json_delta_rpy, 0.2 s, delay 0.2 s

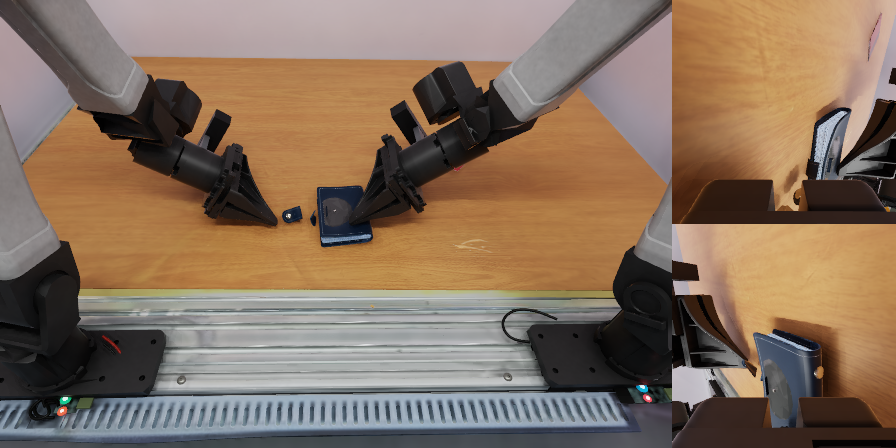R 200 -18 31, 1 80 -60, -3 -60 -80, 0. L 215 107 14, 2 -83 -56, 8 -56 82, 0. Camera -196 31 425, 70 -3 -71, -3 -100 2

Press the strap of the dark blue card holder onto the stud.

{"right": {"position": {"x": 0.4, "y": 0.0, "z": 0.0}}, "left": {"position": {"x": -0.1, "y": -1.2, "z": -0.9}, "rotation": {"roll": 0.1, "pitch": 0.1, "yaw": -0.1}}}
